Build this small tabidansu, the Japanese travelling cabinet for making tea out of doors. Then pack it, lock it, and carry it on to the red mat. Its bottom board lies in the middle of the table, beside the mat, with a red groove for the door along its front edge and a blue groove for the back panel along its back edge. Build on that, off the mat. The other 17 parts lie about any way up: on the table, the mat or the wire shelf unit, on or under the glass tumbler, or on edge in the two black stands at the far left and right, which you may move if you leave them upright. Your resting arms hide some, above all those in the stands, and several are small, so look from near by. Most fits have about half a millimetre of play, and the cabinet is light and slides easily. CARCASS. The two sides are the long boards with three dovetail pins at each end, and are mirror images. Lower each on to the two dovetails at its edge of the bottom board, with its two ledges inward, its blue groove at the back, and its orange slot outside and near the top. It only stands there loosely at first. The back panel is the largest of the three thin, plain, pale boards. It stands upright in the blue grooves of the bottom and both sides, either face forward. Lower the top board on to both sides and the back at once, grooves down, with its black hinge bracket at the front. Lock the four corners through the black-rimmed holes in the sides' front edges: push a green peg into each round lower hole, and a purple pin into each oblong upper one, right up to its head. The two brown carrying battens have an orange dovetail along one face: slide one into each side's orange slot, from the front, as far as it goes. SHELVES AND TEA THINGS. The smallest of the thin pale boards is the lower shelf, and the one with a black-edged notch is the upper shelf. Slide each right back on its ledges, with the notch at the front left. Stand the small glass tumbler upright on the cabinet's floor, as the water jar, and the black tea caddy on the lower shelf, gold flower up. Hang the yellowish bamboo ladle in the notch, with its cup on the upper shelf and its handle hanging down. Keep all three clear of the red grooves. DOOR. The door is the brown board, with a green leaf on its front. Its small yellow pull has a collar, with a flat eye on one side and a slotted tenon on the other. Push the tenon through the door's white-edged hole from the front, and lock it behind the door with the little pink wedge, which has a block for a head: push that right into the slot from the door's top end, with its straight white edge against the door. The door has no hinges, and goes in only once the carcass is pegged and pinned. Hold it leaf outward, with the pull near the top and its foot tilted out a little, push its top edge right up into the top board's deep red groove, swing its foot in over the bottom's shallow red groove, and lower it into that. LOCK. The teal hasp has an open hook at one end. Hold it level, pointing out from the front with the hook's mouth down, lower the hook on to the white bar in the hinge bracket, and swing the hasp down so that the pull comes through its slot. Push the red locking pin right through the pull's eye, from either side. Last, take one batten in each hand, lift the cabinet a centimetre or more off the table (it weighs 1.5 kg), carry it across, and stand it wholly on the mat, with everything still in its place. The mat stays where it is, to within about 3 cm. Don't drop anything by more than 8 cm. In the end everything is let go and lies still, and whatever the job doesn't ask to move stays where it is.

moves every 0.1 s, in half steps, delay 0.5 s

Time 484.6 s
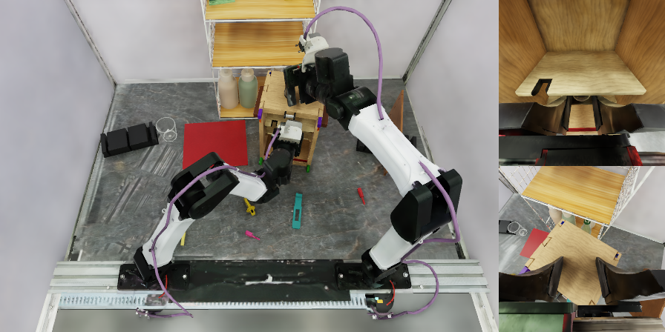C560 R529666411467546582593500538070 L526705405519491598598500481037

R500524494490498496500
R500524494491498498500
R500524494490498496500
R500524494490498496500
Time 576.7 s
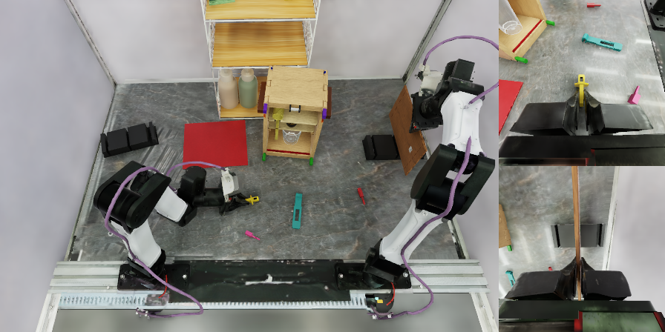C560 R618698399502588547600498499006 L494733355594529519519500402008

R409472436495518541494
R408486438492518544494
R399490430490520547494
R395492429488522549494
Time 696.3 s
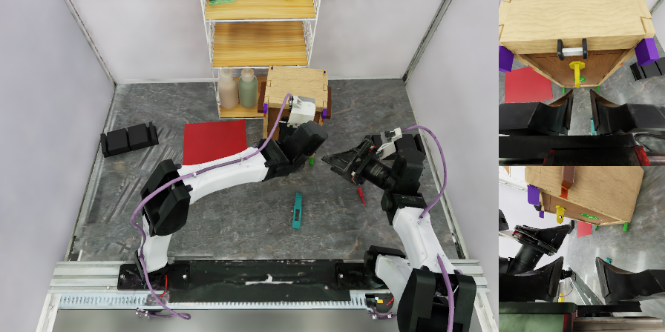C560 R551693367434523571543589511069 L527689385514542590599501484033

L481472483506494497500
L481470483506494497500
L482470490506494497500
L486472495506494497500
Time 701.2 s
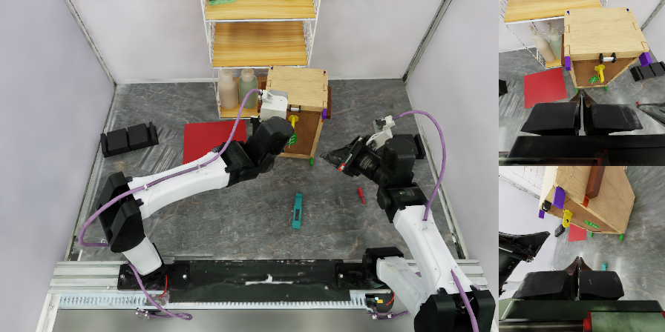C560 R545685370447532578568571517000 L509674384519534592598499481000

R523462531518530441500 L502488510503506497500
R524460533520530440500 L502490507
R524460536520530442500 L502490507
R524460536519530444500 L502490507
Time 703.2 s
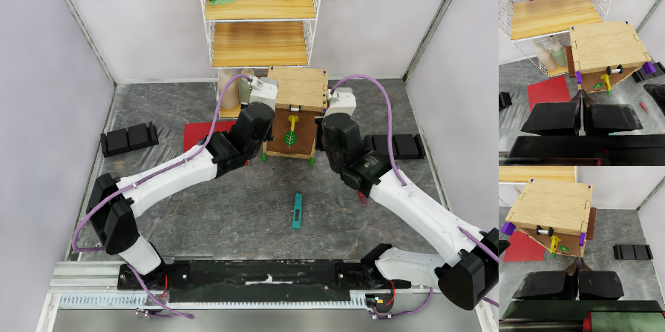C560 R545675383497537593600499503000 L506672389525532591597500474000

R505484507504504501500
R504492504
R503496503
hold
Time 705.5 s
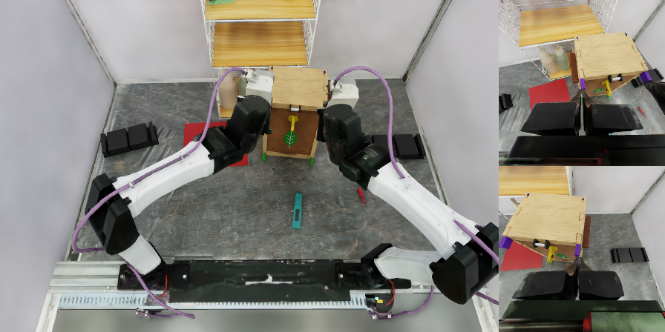C560 R547672388502534594600499499000 L505668392524530592597498475000

R490498502 L509520505
R490498502 L506514503
R493500502 L501504501
R494500500
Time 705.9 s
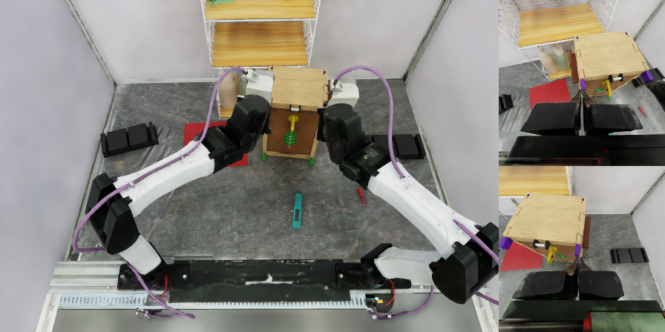C560 R547672388501534594600499499000 L505668393524530592597498475000

R494500500
R496500499
R496500499
hold
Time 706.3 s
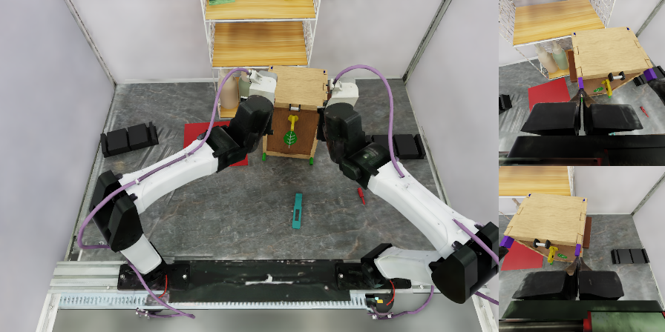C560 R546672389500534594600499500000 L506671393524532592597499475000

hold
R497500497 L500502494
R497500492 L498504490
R496508483 L498512479
R496516475 L496522466
R494538465500502500500 L496550456499498501500
R498560458 L492566452
R511582464494510497500 L492574461500494497500
R521592473494514497500 L493572472501492493500
R525580482496516496500 L496556483504490490500
R525582487497516497500 L498558487504490490500
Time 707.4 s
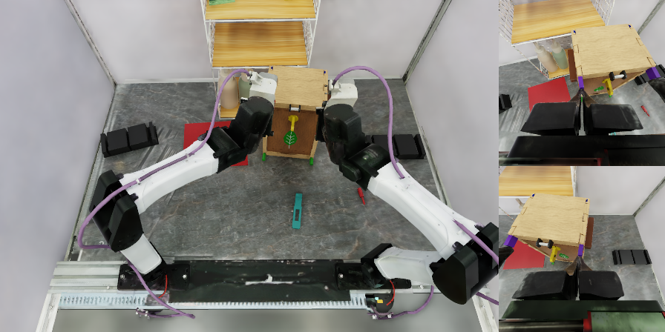C560 R543672387496533594600501503000 L506675392524534591597501474000

R522582490497516497500 L501570490502490491500
R522584493497516497500 L501580490500490494500
R521594495496516496500 L501592490500490497500
R520594493496516496500 L502592489500490497500
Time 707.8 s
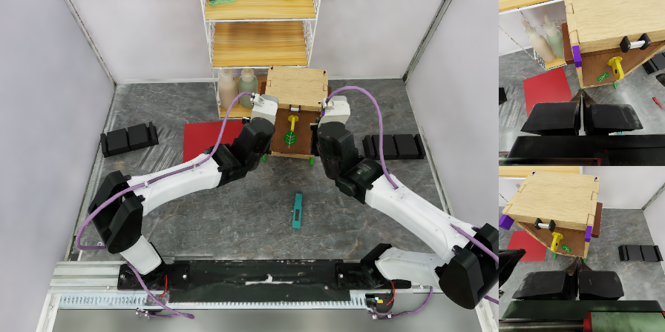C560 R542684383496536593600501504000 L505688388523537590597503474000

R521588492497516494500 L502582489501492496500
R521588492498516496500 L499584489501492493500
R522588493498516496500 L498584490501490493500
R522580493498516496500 L498574490501490493500
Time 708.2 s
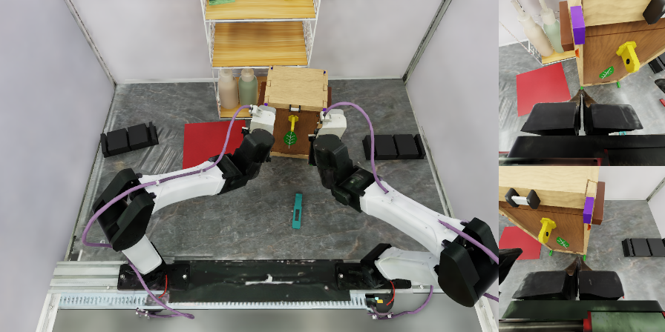C560 R542695383497537593600502502000 L505699388521538590597502477000

R524584495498516496500 L498576493503490494500
R522580496500516497500 L498570496503492494500
R524566495500516497500 L497554494503492494500
R525560496500514497500 L496546499503492494500
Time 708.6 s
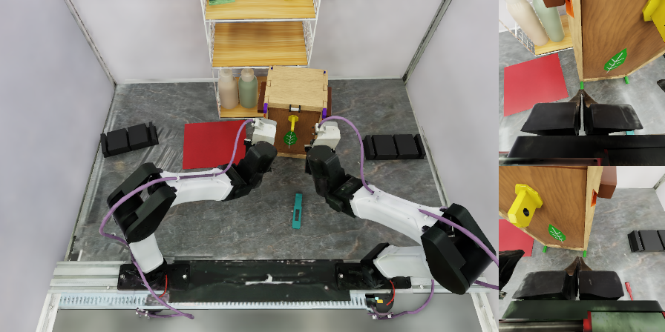C560 R542708382499538592600501500000 L505713388519539590598502479000

R525546499501514499500 L494534500504492496500
R527546500501514496500 L493532502504494496500
R530546497500512494500 L492530500501494499500
R530540497500512494500 L490524499
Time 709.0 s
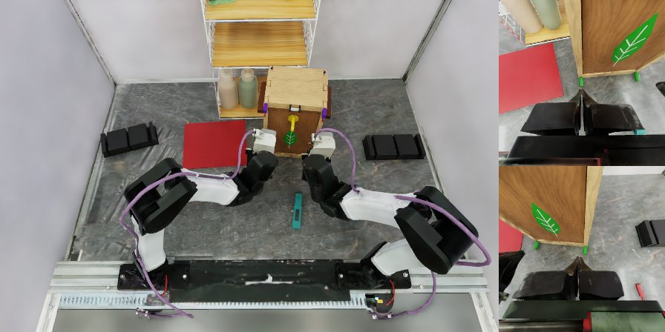C560 R542721383501541591600501498000 L506725388517540590598502480000

R532534497500512494500 L489518501
R532530497497512494500 L489514501
R534530496495512493500 L489512501
R534532496494510492500 L489510501
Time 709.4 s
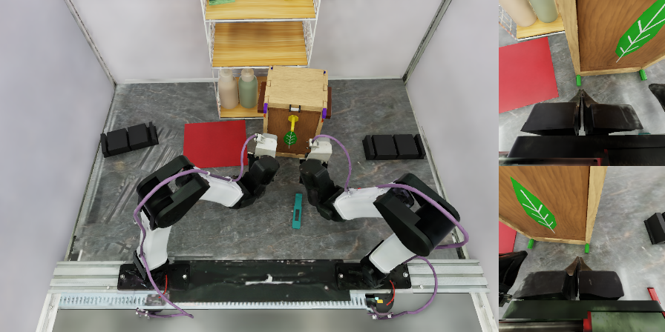C560 R541726384501540592600502498000 L507730389518539590598501480000

R532532494494510492500 L490508499
R531530493494508492500 L490506499
R526524492494508492500 L491504498
R525522490494506492500 L490504496
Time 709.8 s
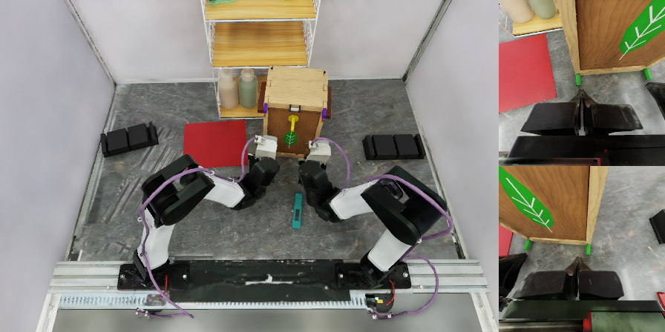C560 R541729386502538592600504496000 L507732390517539590598501481000

R526522489495506490500 L490504496
R528520487495506490500 L490504496
R526520486494506489500 L490506496
R528520484492506490500 L490506496
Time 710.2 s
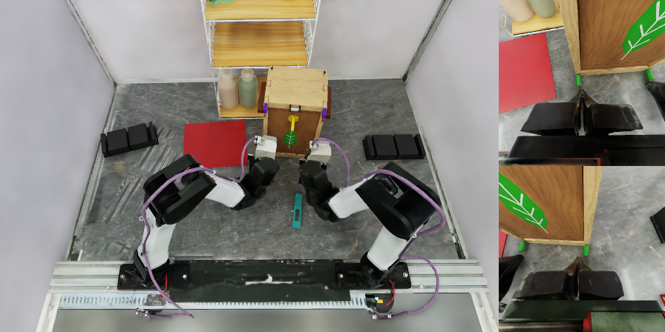C560 R542730387503538592600504495000 L507732390517539590598501481000

R529522483491506489500 L488508495
R529522483491506489500 L491506495
R523518486492506490500 L494504497
R517510491495506493500
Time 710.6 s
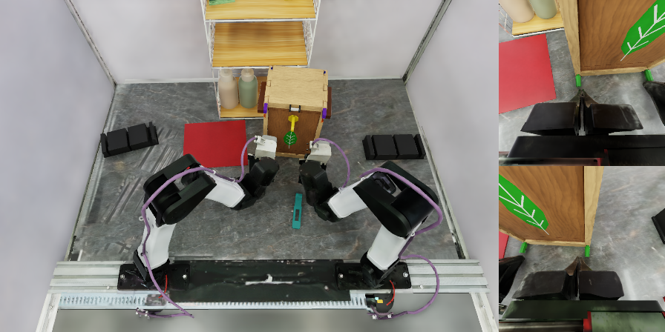C560 R541730387502537593600505495000 L507732390517538591598500481000

R511504497498504496500
R507500498
hold
hold
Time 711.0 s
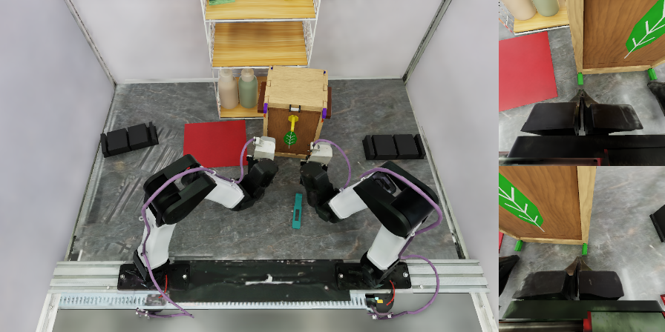C560 R544733386504540592600502494000 L506733390516539591599501483000

R499496501
R499496501
R499496501
R499496501
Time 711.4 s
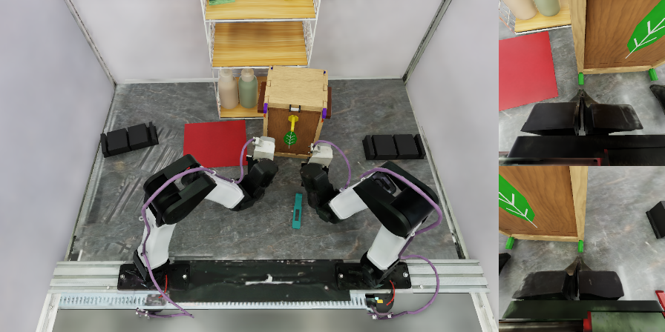C560 R545734385507541591600500493000 L506733390515539591599500483000

R499496501
R499496501
R499496501
R499496501
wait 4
R499500504 L502498504
R499498510 L500498508
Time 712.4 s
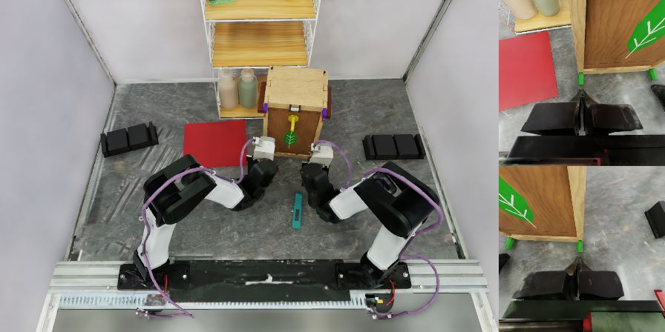C560 R545733385507540591600500492000 L506733390515539591599500483000

R499498513 L502498513
R495498514 L502496515
R492498515 L502496518
R487498515 L505496518
R485498516 L508496518
R484498518 L511496515
R484498518 L509496514
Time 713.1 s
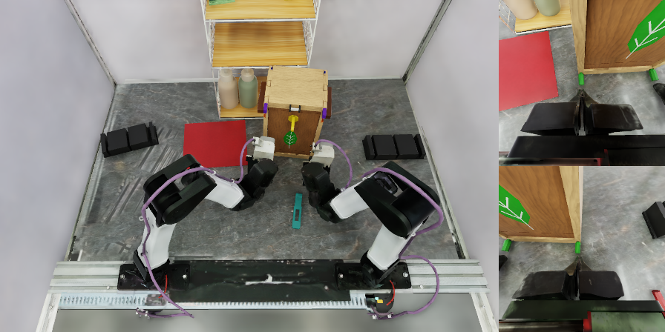C560 R547733386508540591600500491000 L505733390515539591599500484000

R483496519 L509496514
R481498518 L509496511
R481498518 L509496511
R482500516 L510496509
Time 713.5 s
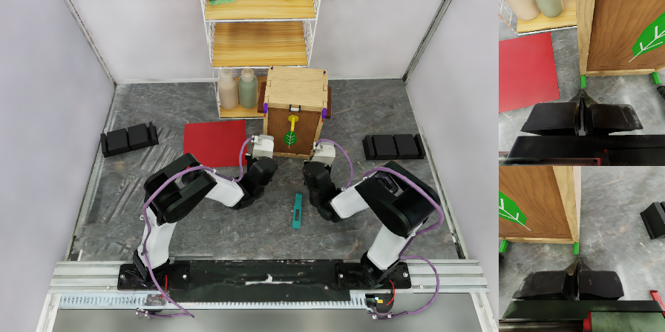C560 R547733386509540591600499491000 L505733392514538591599500485000

R482500514 L510496509
R484500512 L510496509
R489498506 L509496505
R492498506 L504498501
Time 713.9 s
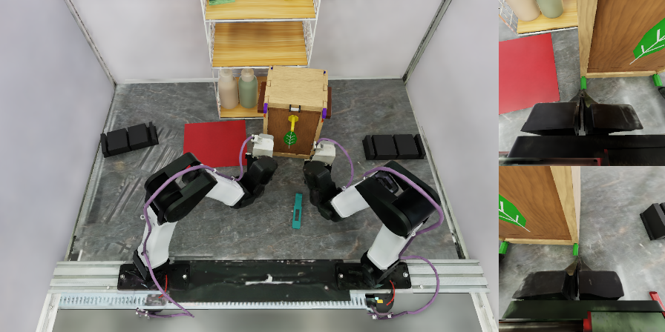C560 R548733387509540591600499491000 L505733392514538591599500485000

R493496505 L503498503
R496494504 L503498503
R497494503
R497494503 L500496503
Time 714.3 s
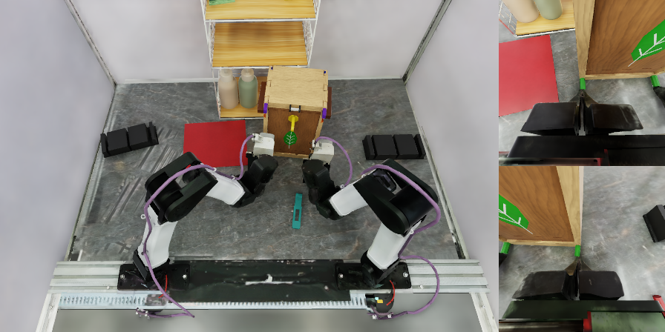C560 R546733388508541591600499492000 L506733393515539591599500484000

R497494503 L500496503
R497494503 L500496503
R500494503 L501496501
R499494501 L501496501
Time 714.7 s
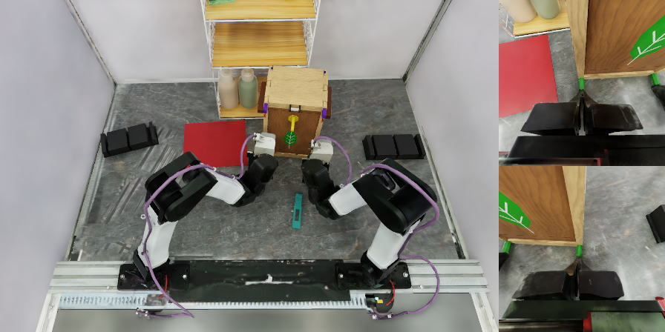C560 R546734388507541591600500493000 L506733393516539591598501483000

R497494503
R500494503 L500496503
R500494503
R500496503
R499496501
R499496501
R499496501
R500496503
R500496503
R500496503
R499494499
R498492493
R499478483
R503466476503500503500
R510442468506496505540 L501496496
R524442459503492503540 L500496492
R536456454497486497540 L499492477
R542476454490478493513 L498490466501496499500
R539506460484478488508 L498488460
R532512462482470484500 L495486446501490501540
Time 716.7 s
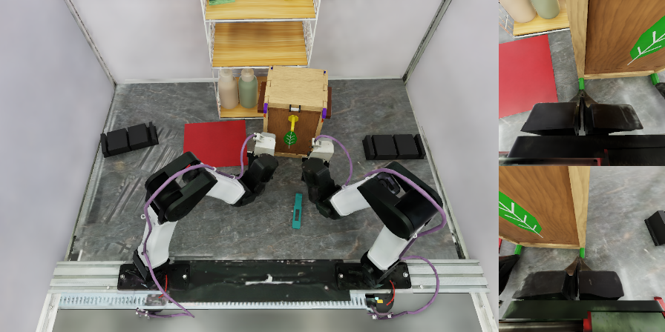C560 R543724389503534594600506494007 L506733393516539591598501483000

R522516464479464481500 L494484430500488503540
R518524465478466480500 L491492430497488506539
R513512468481462480500 L491498424496484510510
R503500473481456480500 L486504423494478513506
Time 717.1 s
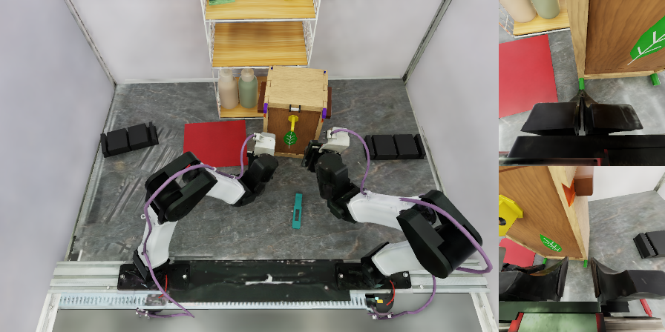C560 R547704388497521598599516500049 L506733393515539591599500484000

R502488477480450477500 L495500420491478513500
R496480478482444475500 L507486420491480510500
R487496475476438473500 L517474421488488508500
R483514471470436470500 L517472418483494509500
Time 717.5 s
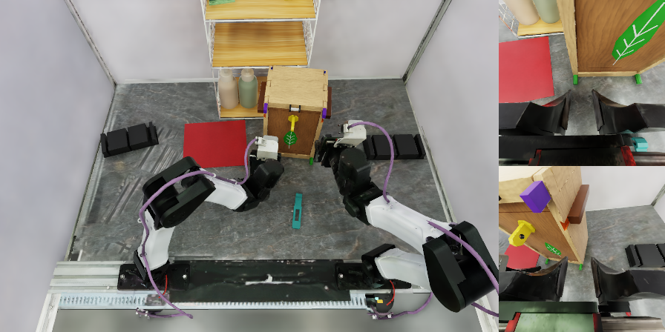C560 R552697387488519597599514510049 L510728387513536593599497487046

R481530467467436470500 L517478410478502510500
R480538466466436472500 L518484403474506508500
R478552464466444478500 L506494411475508510500
R480554463468448482500 L507502403474510511500
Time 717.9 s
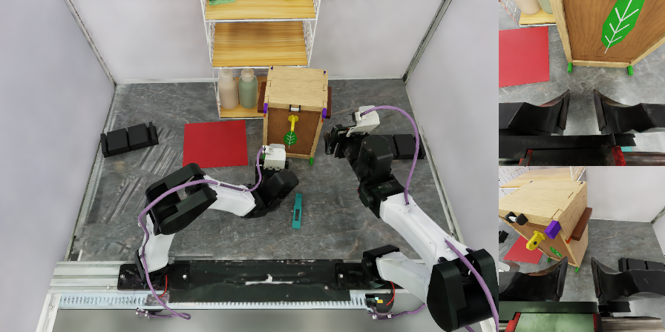C560 R555683389472517595596506527049 L515727378507539592600496494047

R481554461471448484500 L506506395474512511500
R484546464474450487500 L510506390474514511500
R486540465478450488500 L508508383478514512500
R484540461480450490500 L500510384481510515500
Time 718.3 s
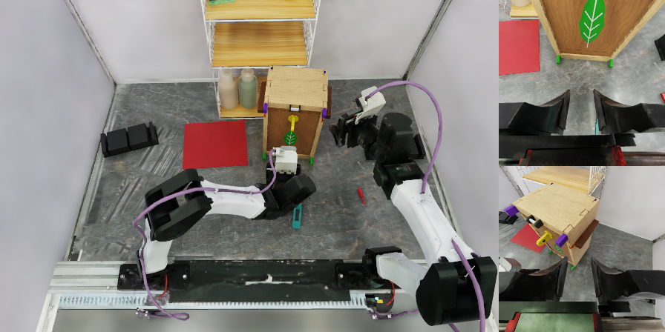C560 R556676390455526585588496548049 L523721369510546588599493492047

R482540460480452492500 L495512390485506516500
R484542461480460495500 L486514414490504518500
R482542460481460497500 L475522426494502519500
R484540461483462498500 L467530438498500523500
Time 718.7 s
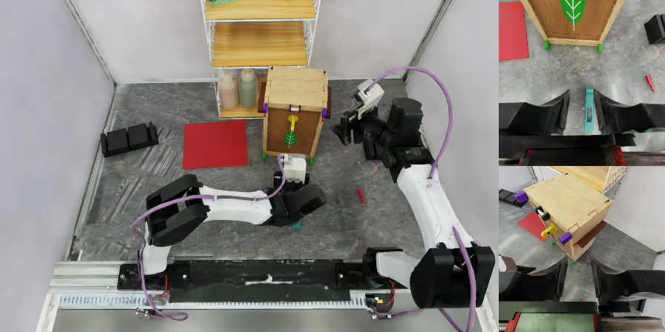C560 R556676389442533575577491563049 L528721357516554583599491487047

R485536462484462499500 L469530439500500524500
R485534462485466502500 L472528442503500524500
R485536462483470504500 L468522458505498524500
R484532461487466505500 L462520468508498524500
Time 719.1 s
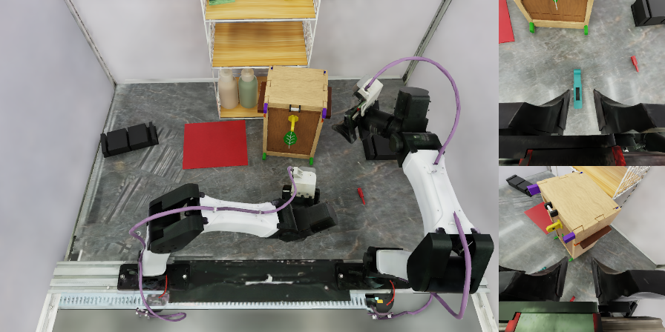C560 R555675389433537565565487575049 L533719345520557579598489484047

R485528462490462505500 L460518472510496522500
R485526462492460506500 L462518474510498522500
R482524460496456507500 L465516476510498522500
R480522457499450510500 L464514483508500521500
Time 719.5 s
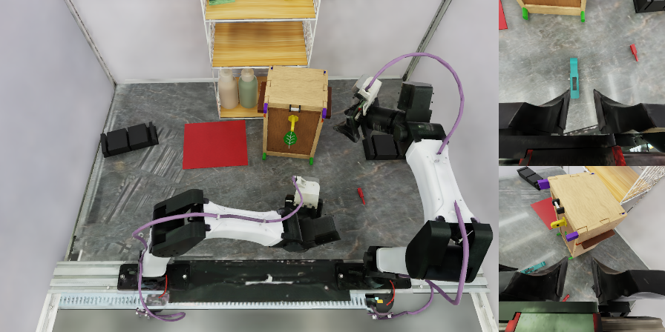C560 R556675389427538557555483582049 L534721338520560578598490483047

R478518456499452513500 L463512488508500521500
R478516456498458514500 L461512489508500521500
R478518453494466516500 L461512489508500521500
R478516453490474518500 L466512490507500520500
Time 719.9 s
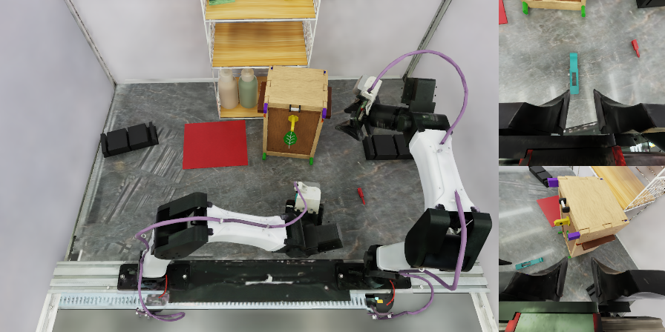C560 R556674389421538549543477587049 L534721336518560578598491484047

R481516456485482516500 L471514493506500517500
R482516460482488516500 L476514497502500513500
R484516461480490517500 L483512501500500508500
R484516464478492518500 L489508501
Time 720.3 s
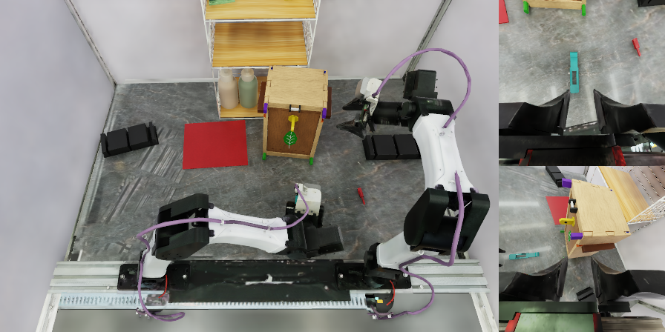C560 R555674389414536537526469591049 L533721335517559579599493484047

R486516465477494517500 L494504500
R487516469478496515500
R489514474481496512500
R490514478483498509500
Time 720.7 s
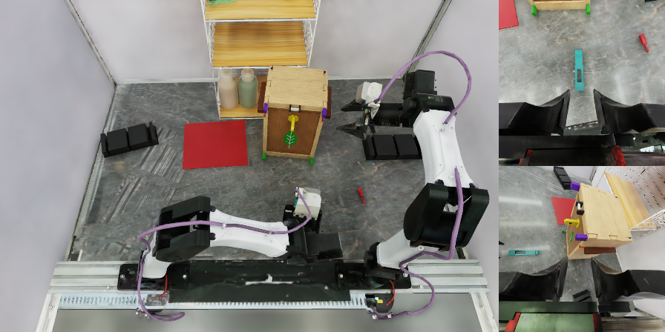C560 R555674388413535534521465591049 L530722334513558580599500484047

R494516483486498506500
R497512489490500502500
R500506494
hold
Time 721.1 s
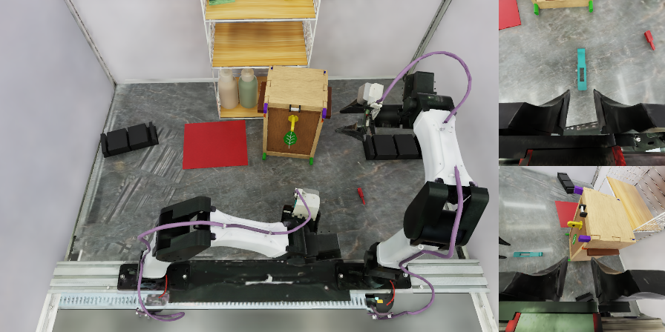C560 R554673386410532530521470593049 L529723334512558580599501484047

hold
hold
hold
L501504501
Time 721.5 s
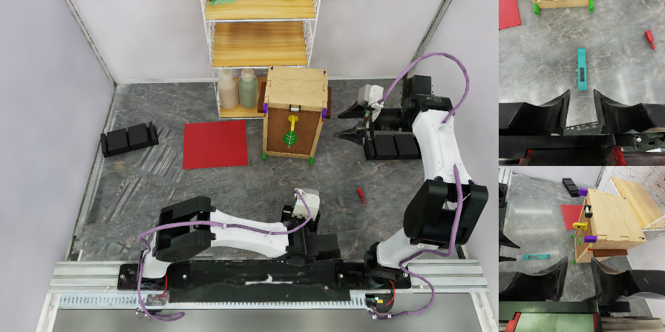C560 R553675384409531528521476595049 L529723334512558580599501484047

L503510503501498499500
L505522507
L508532510501496499500
L506542514
L504544514
L502534515
L505526515
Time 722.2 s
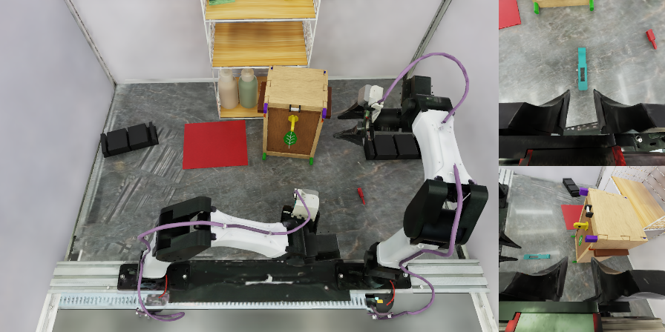C560 R553675383409531527521477595049 L529723334512558580599501484047

L506522514
L504524514
L501524514
L501524514
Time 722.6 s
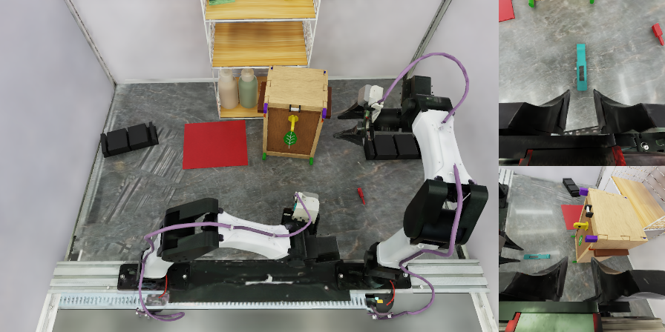C560 R553675383409531527521477595049 L529729335512558580599502484047

L501524514
L501520511
L499514510
L500510508
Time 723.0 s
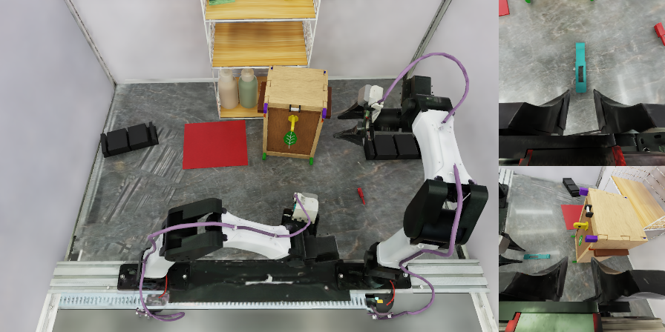C560 R553675383409531528521477595049 L530731335512558581599500485047

L499508510
L498508509
L498510509
L499508507
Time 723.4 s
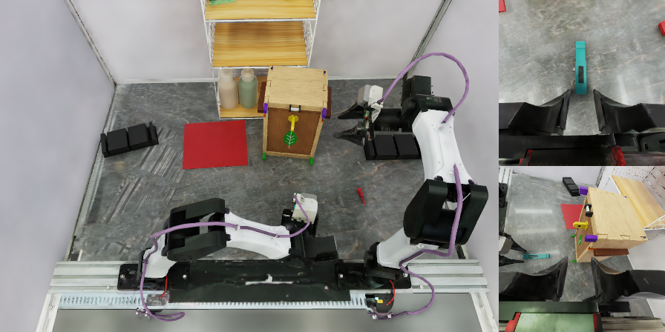C560 R553676384409531528521477595049 L530733336512558581599500485047

L499508504
hold
hold
hold
